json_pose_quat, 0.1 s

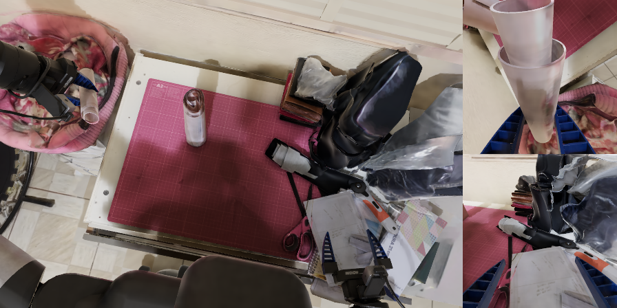R 241 -325 116, 93 24 -28, 25 -97 2, 102. L 447 384 191, 21 -48 -85, -73 51 -46, 37. Camera 145 29 980, 28 -2 -96, 19 -98 8
{"right": {"position": [0.241, -0.325, 0.116], "rotation": [0.068, -0.792, -0.109, -0.597], "gripper": 0.102}, "left": {"position": [0.447, 0.384, 0.191], "rotation": [0.011, 0.417, -0.868, 0.270], "gripper": 0.037}}

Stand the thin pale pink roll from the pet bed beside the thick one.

{"left": {"position": [0.451, 0.348, 0.199], "rotation": [0.059, 0.480, -0.814, 0.322], "gripper": 0.000}}
